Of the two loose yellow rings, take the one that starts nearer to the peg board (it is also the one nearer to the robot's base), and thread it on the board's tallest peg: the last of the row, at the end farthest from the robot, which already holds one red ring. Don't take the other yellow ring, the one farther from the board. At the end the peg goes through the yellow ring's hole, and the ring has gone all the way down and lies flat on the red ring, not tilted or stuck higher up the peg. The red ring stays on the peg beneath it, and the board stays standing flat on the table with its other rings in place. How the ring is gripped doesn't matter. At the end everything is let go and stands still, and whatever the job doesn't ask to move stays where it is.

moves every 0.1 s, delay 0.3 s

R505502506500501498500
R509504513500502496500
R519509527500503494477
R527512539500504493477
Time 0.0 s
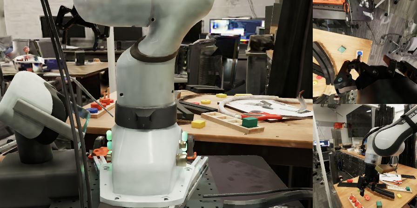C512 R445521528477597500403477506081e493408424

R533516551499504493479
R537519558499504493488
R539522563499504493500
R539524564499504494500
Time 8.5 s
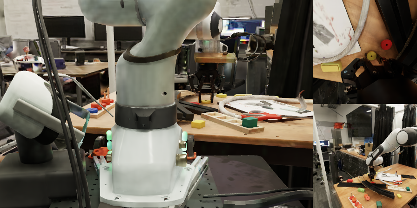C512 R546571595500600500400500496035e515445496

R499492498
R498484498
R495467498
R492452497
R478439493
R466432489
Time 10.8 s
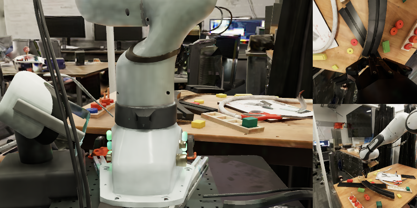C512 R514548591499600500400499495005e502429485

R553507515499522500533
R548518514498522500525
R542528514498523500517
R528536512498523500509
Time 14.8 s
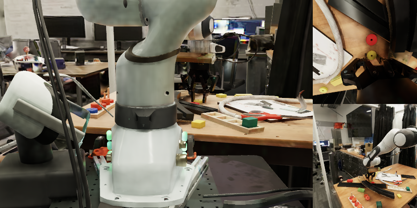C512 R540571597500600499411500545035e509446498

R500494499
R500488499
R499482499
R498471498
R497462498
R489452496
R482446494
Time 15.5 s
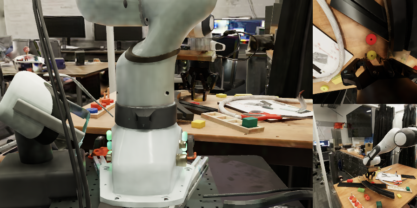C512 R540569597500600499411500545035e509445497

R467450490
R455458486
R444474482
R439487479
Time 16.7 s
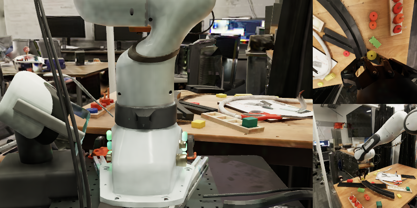C512 R499547591499600497411500545035e494429485

R446500488503500499490
R450500489503499498490
R457501491503499498490
R462501492
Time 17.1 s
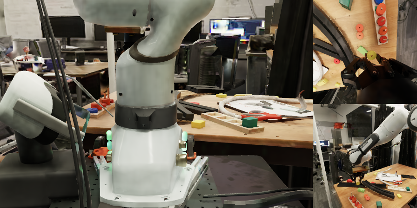C512 R479547587499600497411500545035e488427483

R470504494
R477507496
R486510498
R493512500
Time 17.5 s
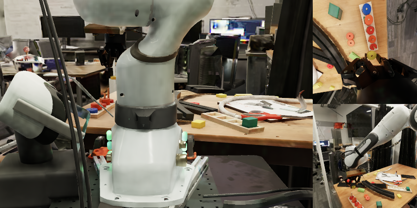C512 R465548584500600498410501545035e484427481

R497512502
R499512504
R499511504
R499510504
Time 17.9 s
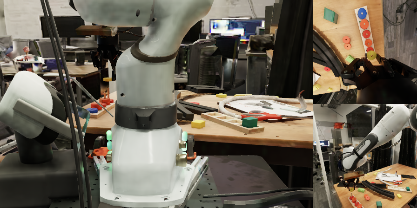C512 R460549582500600498411501545035e482427481

R499509504
R499508504
R499508504
R499508504
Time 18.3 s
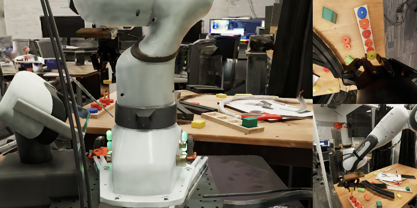C512 R460551582500600498411501545035e482427482

R499507504
R499506504
R499505504
R499505504
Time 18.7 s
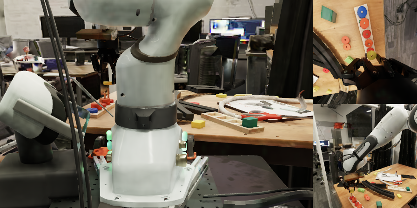C512 R460552582500600498411501545035e482428482

R499504503
R499503501
hold
hold
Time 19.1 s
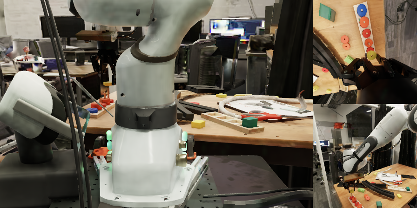C512 R460553583500600499410501544035e482428483

hold
hold
hold
hold
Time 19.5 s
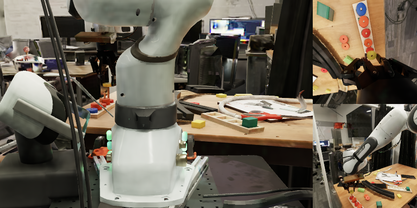C512 R459554583501600500410500544035e482428483

hold
hold
hold
R500500500
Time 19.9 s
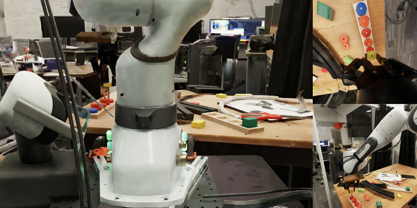C512 R460554583500600500410500544035e482428483

R500501501
R500503501
R500504501
R500505501
R500506501
R500507501
R500507501
R500507501
R500507501
R500506501
R500505501
R500504501
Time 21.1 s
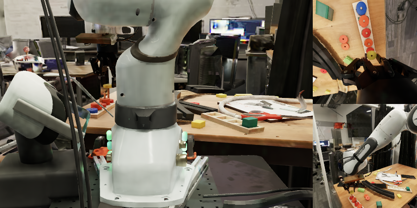C512 R460555583500600500410500544035e482429483

R500503501
R500503501
R500502501
hold
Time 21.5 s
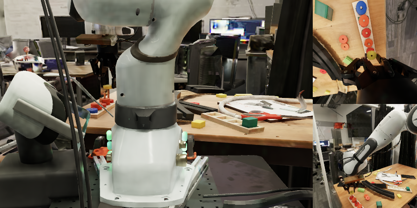C512 R460556583500600500410500544035e482429484

hold
R500505501
R499510501
R499516501
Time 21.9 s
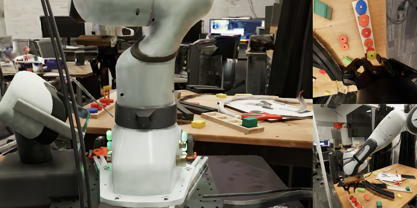C512 R460557583500600500410500544035e482429484

R499520501
R499520501
R498518501
R498514502
R498510502
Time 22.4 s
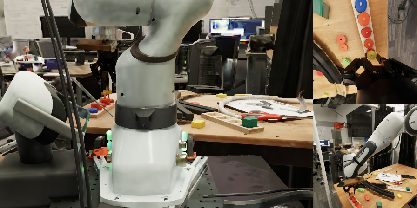C512 R460561583500600500410500544035e481431486

R498505502
R498501502
R498499502
R498499502
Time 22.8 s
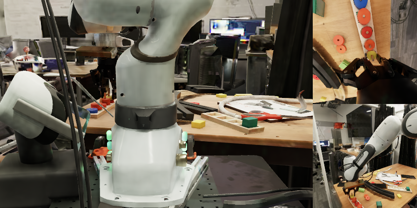C512 R460566583500600500410500544035e481433488

R498499502
R499499502
hold
hold
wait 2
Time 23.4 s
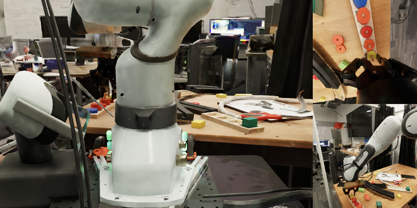C512 R459565584500600501410500544035e481433488

R500500500499501500523
R500500499499501500523
R500500499499501500523
R500500499499501500518
R500499498499500500510
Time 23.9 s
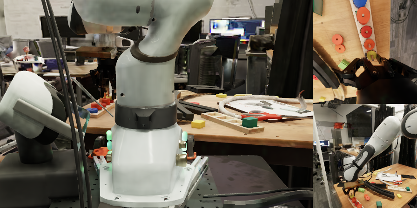C512 R459566584500600501410500544037e481433488

hold
R500494499
R500488499
R500477499
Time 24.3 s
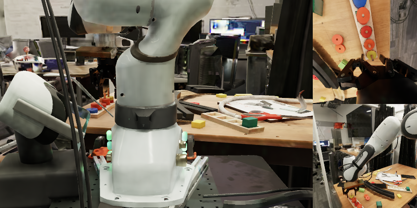C512 R459566584500600500410500544058e481434488

R500467498
R500457497
R501451496
R501453495
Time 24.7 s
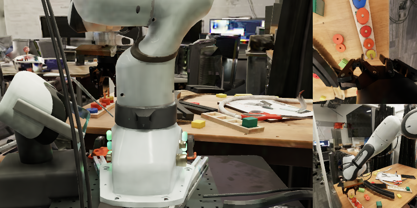C512 R459563585501600499410501544058e481433488

R501457494
R501467493
R501475494
R501485494
